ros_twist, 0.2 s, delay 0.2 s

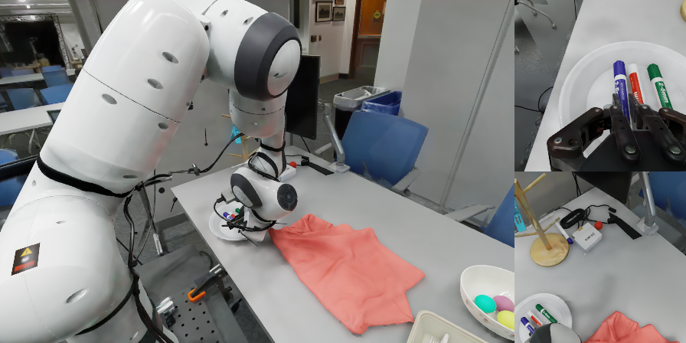R 366 332 36, -13 73 -67, 99 15 -3, 17. Camera 93 -329 639, 43 75 -49, 85 -53 -6

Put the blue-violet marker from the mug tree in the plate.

twist: {linear: {x: -0.001, y: -0.001, z: 0.002}, angular: {x: -0.01, y: -0.02, z: 0.01}}
gripper: {position: 0.000}
